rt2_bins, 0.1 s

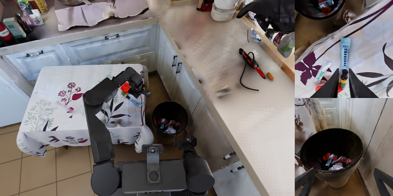R 286 -231 -77, 94 2 -34, 3 -100 1, 99. L 507 76 91, -1 0 -100, -82 57 1, 16. Camera -103 35 1054, 52 -2 -85, -3 -100 1

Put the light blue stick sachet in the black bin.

0 128 128 128 128 128 128 2 128 128 126 127 129 128 132
